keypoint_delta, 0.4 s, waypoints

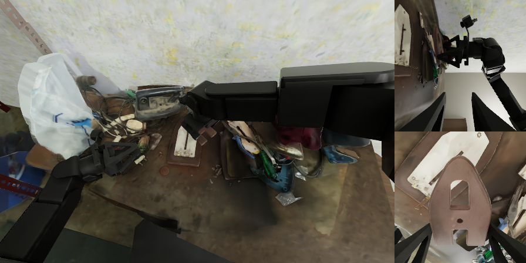R 23 518 302, 4 100 -4, 75 -1 66, 73. L -174 457 205, 91 0 42, 0 -100 -1, 34. Base. Camera 633, 1 87 50, 100 -1 0

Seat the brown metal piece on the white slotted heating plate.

R477514506487500522504500476 L502498501500493500501502501 B500500500
